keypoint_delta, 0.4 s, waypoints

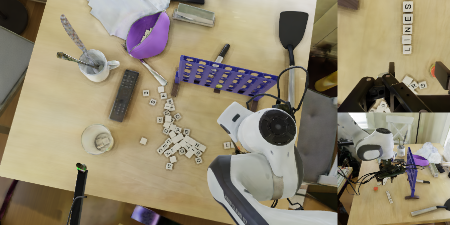R 196 939 72, -3 100 0, 5 0 -100, 59. Camera 1051, 1 99 17, 100 -1 0

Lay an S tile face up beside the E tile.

R500489493506501505509501496
